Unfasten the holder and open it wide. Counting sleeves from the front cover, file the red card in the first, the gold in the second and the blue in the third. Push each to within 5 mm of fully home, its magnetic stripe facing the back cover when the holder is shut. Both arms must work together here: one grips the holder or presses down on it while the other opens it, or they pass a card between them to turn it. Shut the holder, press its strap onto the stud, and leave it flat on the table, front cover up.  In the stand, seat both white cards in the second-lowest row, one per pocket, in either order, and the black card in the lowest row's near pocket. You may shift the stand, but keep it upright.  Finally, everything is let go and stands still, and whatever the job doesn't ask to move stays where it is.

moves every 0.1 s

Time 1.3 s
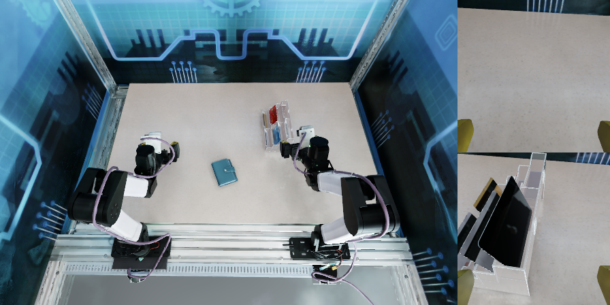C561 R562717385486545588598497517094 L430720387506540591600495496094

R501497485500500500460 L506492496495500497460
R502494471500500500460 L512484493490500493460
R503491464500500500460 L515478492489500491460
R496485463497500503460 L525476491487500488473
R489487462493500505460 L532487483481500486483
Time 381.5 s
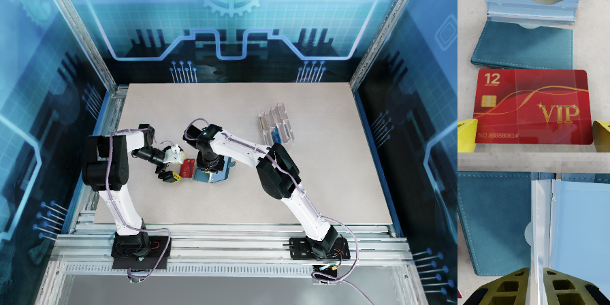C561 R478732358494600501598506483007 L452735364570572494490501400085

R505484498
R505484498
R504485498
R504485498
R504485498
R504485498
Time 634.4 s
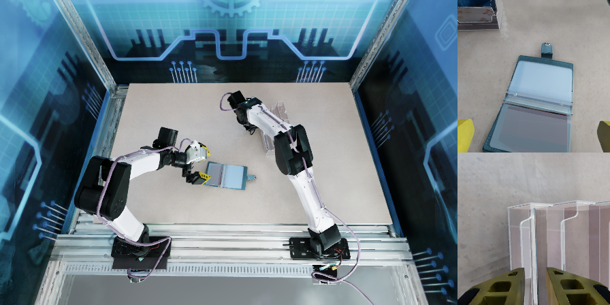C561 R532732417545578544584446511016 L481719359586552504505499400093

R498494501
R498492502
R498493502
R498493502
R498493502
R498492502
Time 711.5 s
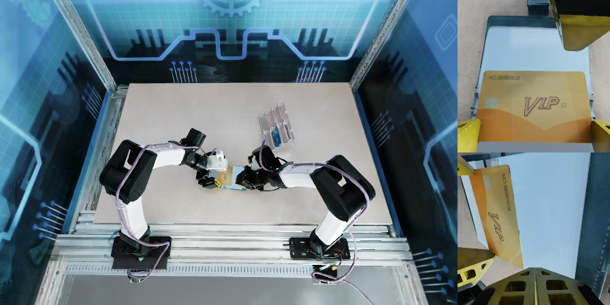C561 R503736347432572510571569488000 L490737357565575493489501401081

R503503502 L503503500
R503503502 L503503500
R503503502 L503503499
R503503502 L503503499
R503503502 L503503500
R503503502 L502503500
R503503502 L502503500
R503503502 L502503500500502499490
R503503502 L502503500500503498490
R503503502 L502504500500503497490
R503503502 L500504500500504496490
R503503502 L498503500500504496490
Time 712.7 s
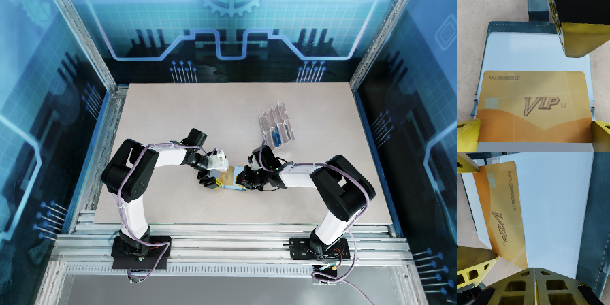C561 R503736347432572510571569488000 L492737357568573492488500401081

R503503502 L497503500500505496490
R503503502 L495503500500504497490
R503503502 L494503500500503498490
R503503502 L494503500
R503503502 L494502500
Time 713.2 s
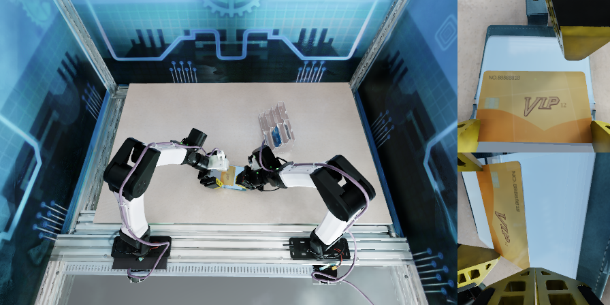C561 R503736347432572510571569488000 L493737357569572490486500401081

R503503502 L494502500
R503503502 L495502498
R503503502 L495502498
R503503502 L495502498
R503503502 L496503498
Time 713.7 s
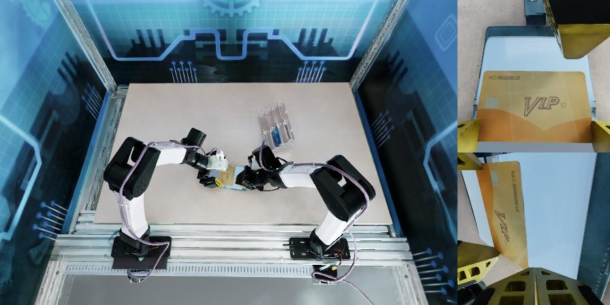C561 R503735347431572510571569488000 L492737358570570490483502401081

R503504502 L496503498
R503504502 L496503497
R503504502 L496503497
R504504502 L498503497
R504504502 L500504497
R504504502 L502504497
R504504502 L503505496
R503504502 L503504497
R504504502 L503504497498499502490
R504504502 L502504498498498502490
R503504502 L502504498498498502490
R503504502 L502504498498498502490
R504504502 L502505498
R504504502 L502504498
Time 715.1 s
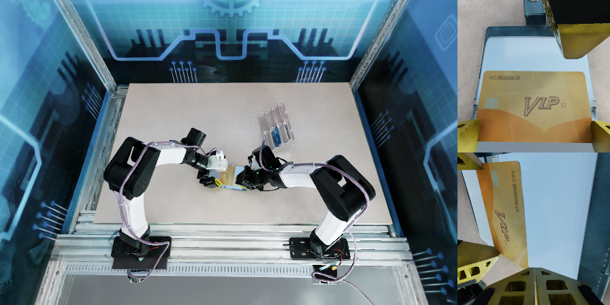C561 R503735347431572510571569488000 L492737358570570489483502401081

R504504502 L502504498
R503504502 L501504498
R503503502 L501503499
R503503502 L501503499
R503503502 L500503499
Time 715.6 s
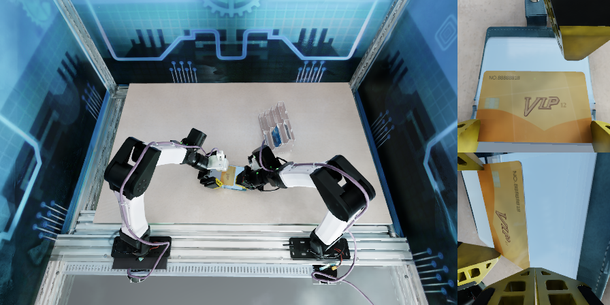C561 R503736347432572510571569488000 L493737357570570489484500401081

R503503502 L500503499
R503503502 L499503499
R503503502 L499503499
R503503502 L499503499
R503503502 L499503499
R503503502501501498524 L497502500
R503503502501501498524 L496502500
R503496501501502498518 L496502500
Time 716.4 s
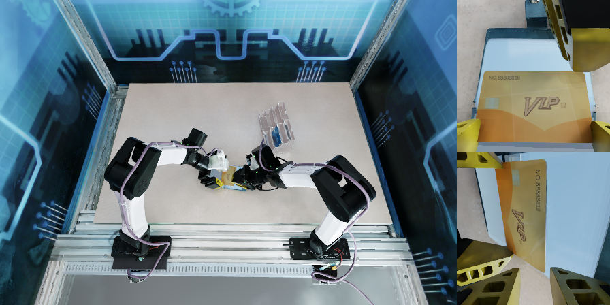C561 R501734347429570510569572490022 L493737357570570489484501401081

R507495500499503495500 L496502500
R507493500499503495500 L496502500
R507494500499503495500 L496502500
R504494502500503497500 L496502500
R502494504501502498500 L496502500
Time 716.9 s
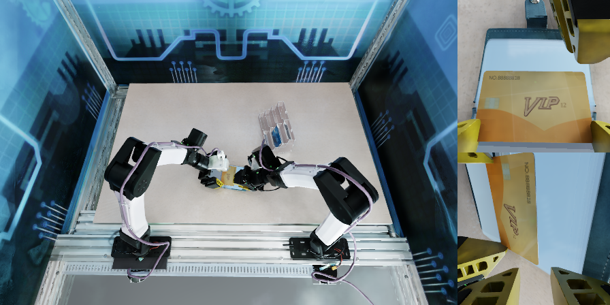C561 R503734346432573509572569488023 L493737357570570489484501401081

R501494505 L496502500
R501493505 L496502500
R501493505 L496502500
R506492504502500499500 L496502500
R509491503502499499500 L496502500
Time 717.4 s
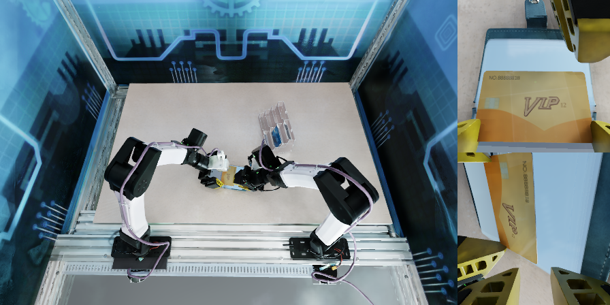C561 R503734345433573509572568487023 L493737357570570489484501401081

R512490502502498500500 L497502499
R512489502502497500500 L497502498
R512488503503497501500 L497502498
R510486505504497502500 L497502498
R503479510508496506500 L497502499
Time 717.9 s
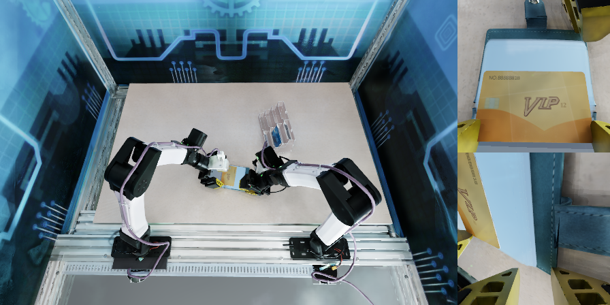C561 R510737341439579502578561484023 L493737357570570489483502402081

R498475514510496508500 L498502499
R495475515510497509500 L498502499
R491474516510497510500 L498502499
R489474516511498510500 L498502499498499498490
R489474517511498510500 L498502499498500495490
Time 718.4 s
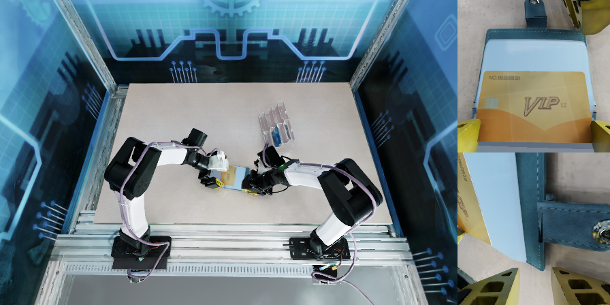C561 R512737341440580500579560486023 L493737357571570489483502402081

R489474517510498510500 L498502499498500492490
R490476516510499510500 L499502499497500490490
R490482514508499508500 L501501499497500488490
R491487511506499506500 L502501500497501487490
R493492508504499504500 L503501501498501490490
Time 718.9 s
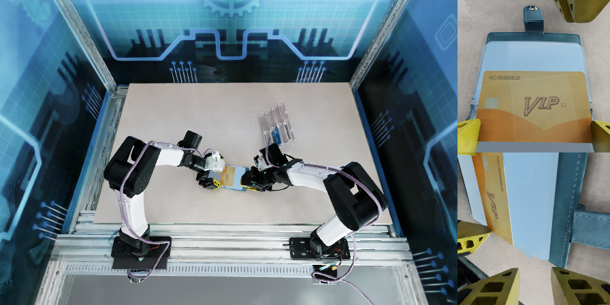C561 R510732343434575504574566491023 L492737357578562488483501401081

R496495506503500502500 L503501501498500493490
R497496506 L503501501499500496490
R498497504 L502501501
R499498503 L502501501
R499498503 L502501501
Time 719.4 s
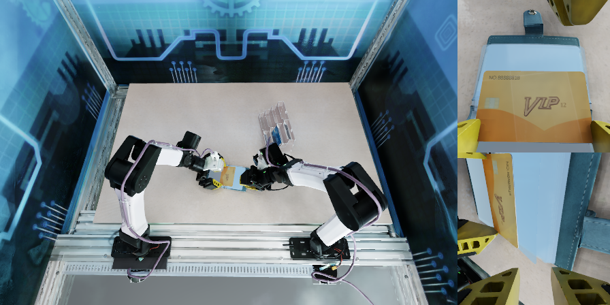C561 R509731344433574506573567492023 L492737357580559487483501401081

R499499503 L502501501
R500499502 L502501501
hold
hold
hold
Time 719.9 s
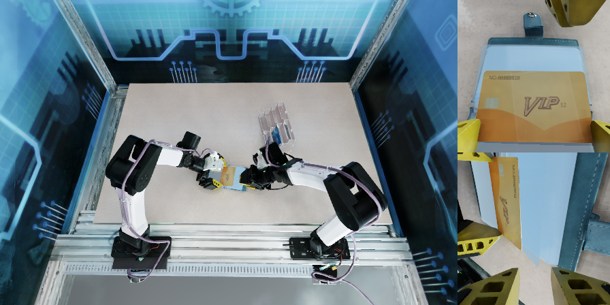C561 R509730345433574506573568493023 L493738357581558486483501402081

hold
hold
R499504500
R498507501
R496509501
R494512501
